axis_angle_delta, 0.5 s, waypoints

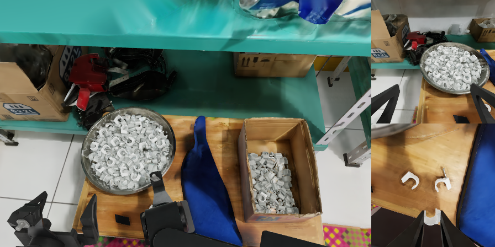R 424 46 36, 12 6 -99, 35 -94 -1, 21. L 437 238 165, 93 2 -38, 2 -100 -1, 99. Camera 340 -21 711, 46 6 -89, 8 -100 -3

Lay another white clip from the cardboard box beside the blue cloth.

right position: 0.5 0.5 -1.9; rotation: -0.55 -0.76 0.35 0.6; gripper: 0.6
left position: 0.0 0.0 0.0
